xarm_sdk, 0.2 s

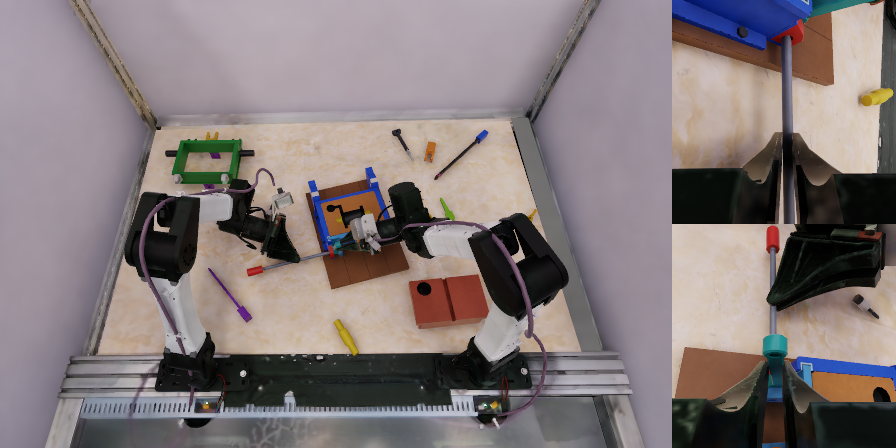R 268 0 94, -13 96 -24, 91 21 36, 10. L 271 108 35, -15 -91 -38, -68 -19 71, 8. Camera -159 -17 945, 49 3 -87, 0 -100 -3
right.set_servo_cartesian([267.9, -0.1, 94.4, 122.9, -64.3, 157.5])
right.set_gripper_position(96)
left.set_servo_cartesian([271.1, 107.7, 34.6, 118.3, -36.4, -27.0])
left.set_gripper_position(78)

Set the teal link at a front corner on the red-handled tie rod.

right.set_servo_cartesian([267.8, -0.9, 85.4, 123.1, -64.4, 156.9])
right.set_gripper_position(0)
left.set_servo_cartesian([270.9, 107.4, 34.8, 118.3, -36.4, -27.0])
left.set_gripper_position(0)
